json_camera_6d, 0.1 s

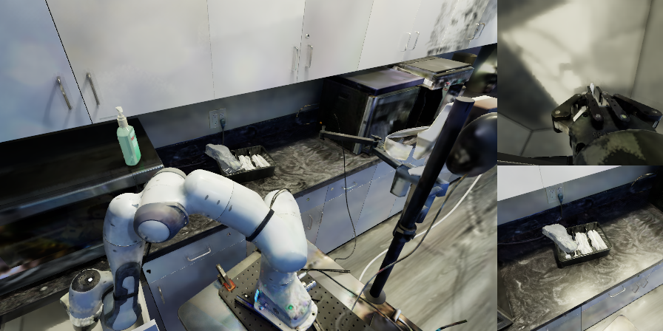R -569 607 910, -31 81 49, 22 57 -79, 17. Camera 1071, 1 -82 -57
{"arm": {"position": [-0.569, 0.607, 0.910], "rotation": [0.925, 0.133, 0.357, 0.224, 0.567, -0.793], "gripper": 0.017}}

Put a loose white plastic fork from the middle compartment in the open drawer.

{"arm": {"position": [-0.569, 0.604, 0.909], "rotation": [0.925, 0.133, 0.357, 0.224, 0.567, -0.793], "gripper": 0.024}}
